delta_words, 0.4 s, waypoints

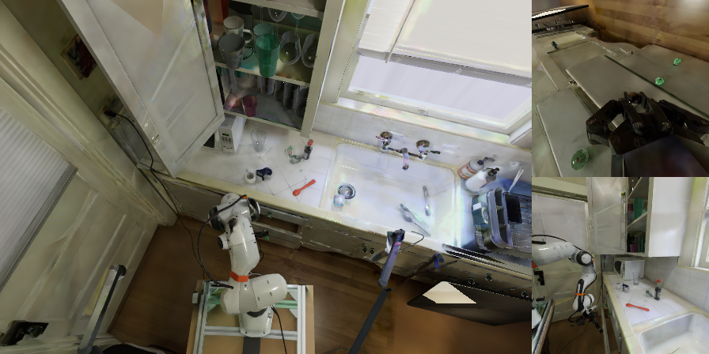R 10 1783 502, 72 61 33, -68 70 20, 32. Camera 1493, 1 89 45, 100 -1 0

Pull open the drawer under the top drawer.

R left 36 near 123 cw 1 tipleft 1 close 32
